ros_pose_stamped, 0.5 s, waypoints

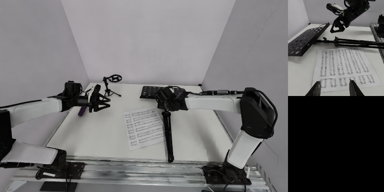R 360 -142 140, 75 -6 -65, 10 100 2, 78. L 277 209 214, 21 -94 -26, -98 -21 -1, 42. Camera -178 1 665, 76 1 -65, 3 -100 1
right_pose: {position: {x: 0.3600, y: -0.1422, z: 0.1402}, orientation: {x: 0.048, y: 0.908, z: -0.009, w: 0.415}}
right_gripper: {position: 0.0785}
left_pose: {position: {x: 0.2770, y: 0.2086, z: 0.2142}, orientation: {x: 0.615, y: -0.500, z: 0.476, w: 0.380}}
left_gripper: {position: 0.0423}

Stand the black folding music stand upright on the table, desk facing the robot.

right_pose: {position: {x: 0.3186, y: -0.1493, z: 0.0712}, orientation: {x: 0.018, y: 0.957, z: -0.011, w: 0.289}}
right_gripper: {position: 0.0936}
left_pose: {position: {x: 0.2767, y: 0.2084, z: 0.2140}, orientation: {x: 0.619, y: -0.498, z: 0.475, w: 0.380}}
left_gripper: {position: 0.0408}
